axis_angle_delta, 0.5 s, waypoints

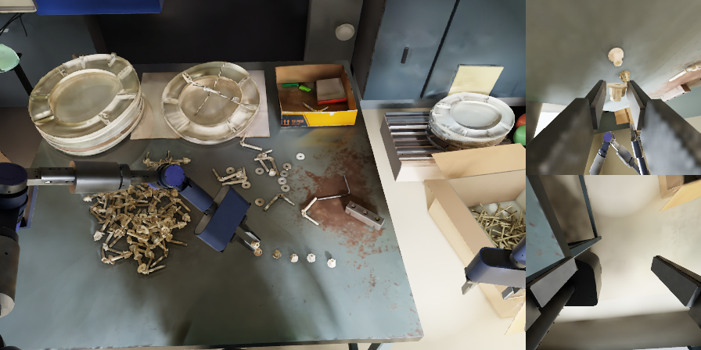R 420 -464 117, 1 1 -100, 1 -100 -1, 90. L 506 130 68, -8 -64 -76, 92 -35 19, 24. Camera -71 23 1086, 63 9 -77, 13 -99 0

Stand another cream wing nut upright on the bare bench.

right position: 0.0 0.0 0.0; rotation: -0.16 -0.23 -0.96 0.1
left position: -4.3 -1.0 -4.5; rotation: -0.40 0.87 0.29 16.9; gripper: 2.1
